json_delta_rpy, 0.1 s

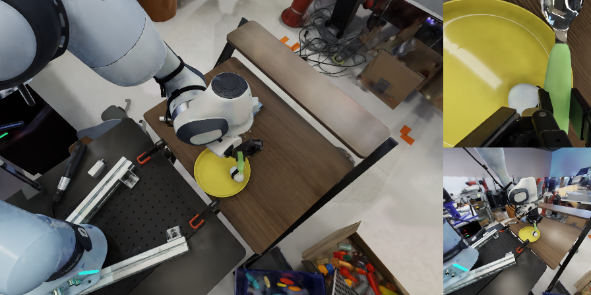R 500 -61 52, 8 -10 -99, 76 -64 13, 18. Camera 245 -275 821, 27 33 -91, 77 -64 0

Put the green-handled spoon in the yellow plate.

{"arm": {"position": {"x": -12.9, "y": 3.1, "z": -1.6}, "rotation": {"roll": -0.1, "pitch": 0.0, "yaw": -3.4}, "grip": 0.00}}
